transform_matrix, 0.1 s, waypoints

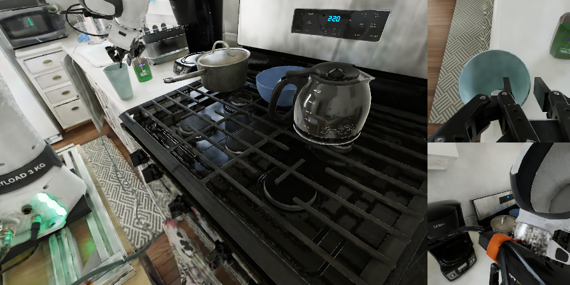R 360 373 136, -13 68 -72, 99 5 -12, 33. Camera 130 -511 367, 43 66 -62, 78 -62 -13
matrix: 0.043 0.991 -0.125 0.360 0.728 0.055 0.683 0.373 0.684 -0.121 -0.719 0.136; gripper: 0.033

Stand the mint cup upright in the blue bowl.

matrix: 0.036 0.991 -0.127 0.367 0.726 0.062 0.685 0.388 0.687 -0.117 -0.717 0.122; gripper: 0.032
